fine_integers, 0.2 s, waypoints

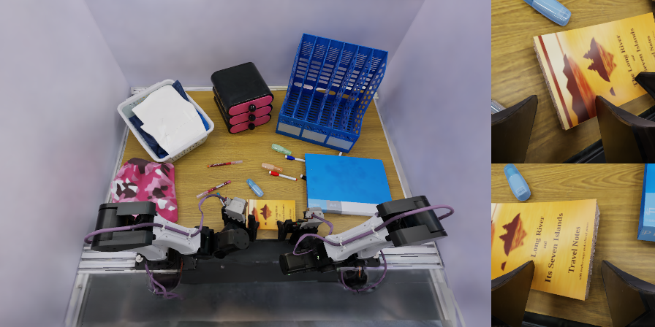R 113 -116 29, 91 22 -35, 14 -96 -24, 75. L 121 29 29, 75 -49 -44, -40 -87 29, 65. Camera -164 42 953, 48 -1 -87, -1 -100 0
11322,-11629,2880,-23703,233,-15969,7466,12095,2903,2856,23129,-2910,13139,6489

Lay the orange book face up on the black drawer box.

11206,-11627,2607,-23817,239,-15795,7406,11981,2883,2591,23184,-3008,12957,6466
